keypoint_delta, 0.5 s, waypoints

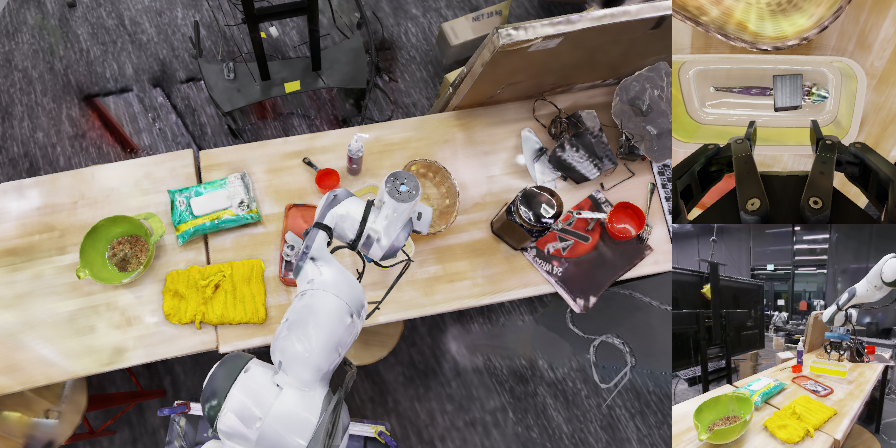R 120 1115 318, -2 100 1, 44 1 -90, 51. Camera 1216, 0 96 29, 100 0 0

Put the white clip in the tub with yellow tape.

R304469477482502486529499508
